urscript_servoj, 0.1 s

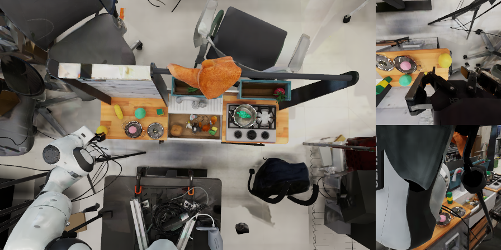R joints 53 52 -14 -102 7 164 39, 531 423 104, 22 2 -97, -2 100 2, 81. Camera 567 -58 1123, 5 -1 -100, 9 -100 1
servoj([0.9310, 0.9087, -0.2366, -1.7887, 0.1172, 2.8687, 0.6791])
rq_move(21)

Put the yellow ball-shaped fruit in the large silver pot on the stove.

servoj([0.9224, 0.9426, -0.2338, -1.7550, 0.1159, 2.8443, 0.6766])
rq_move(20)
